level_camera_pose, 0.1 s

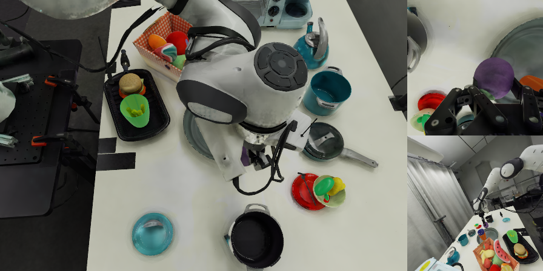R 100 592 260, 2 99 10, -41 -9 91, 59. Camera 692, 0 89 45, 100 0 0
R525648315502599510459491591059

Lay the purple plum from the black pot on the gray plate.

R520648325501600510444492582020
